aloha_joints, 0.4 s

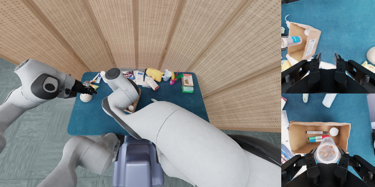R joints 17 -3 29 -131 1 128 107, 350 114 244, 0 -2 -100, -96 28 0, 52. L joints -20 -35 43 -146 4 114 146, 357 353 295, 2 -34 -94, -6 94 -34, 36. Camera 149 -6 874, 36 0 -93, 4 -100 1
[-0.351, -0.618, 0.754, -2.554, 0.075, 1.994, 2.549, 0.43, 0.297, -0.058, 0.504, -2.286, 0.024, 2.226, 1.862, 0.61]

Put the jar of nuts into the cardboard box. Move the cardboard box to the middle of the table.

[-0.351, -0.618, 0.754, -2.554, 0.075, 1.994, 2.549, 0.42, 0.312, 0.183, 0.494, -2.332, -0.136, 2.488, 1.995, 0.14]
